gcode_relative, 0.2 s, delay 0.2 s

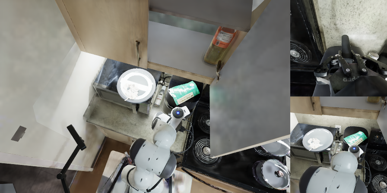R 510 -138 129, 26 -8 -96, 6 100 -7, 37. Camera 17 -13 1474, 41 11 -91, 27 -96 0

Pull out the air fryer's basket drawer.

G91 G1 X-22.8 Y1.4 Z0.6 A-0.1 B-0.1 C0.0 S0.3
